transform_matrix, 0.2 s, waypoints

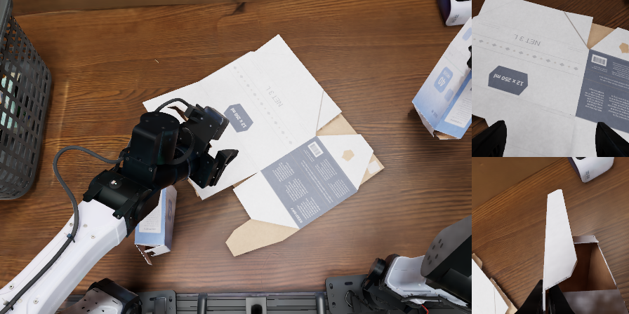R 375 -432 262, 69 -1 -73, -36 -87 -33, 2. L 284 29 173, 49 -59 -64, -72 -69 8, 60. Camera 9 -30 870, 33 4 -94, -7 -99 -7
right matrix: 0.629 -0.365 0.687 0.375 -0.492 -0.871 -0.012 -0.432 0.602 -0.330 -0.727 0.262; gripper: 0.002
left matrix: 0.481 -0.724 0.494 0.284 -0.424 -0.685 -0.592 0.029 0.768 0.075 -0.636 0.173; gripper: 0.060

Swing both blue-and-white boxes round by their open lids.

right matrix: 0.708 -0.444 0.549 0.355 -0.499 -0.865 -0.057 -0.448 0.500 -0.233 -0.834 0.260; gripper: 0.000
left matrix: 0.322 -0.823 0.468 0.273 -0.439 -0.568 -0.697 -0.003 0.839 0.019 -0.544 0.166
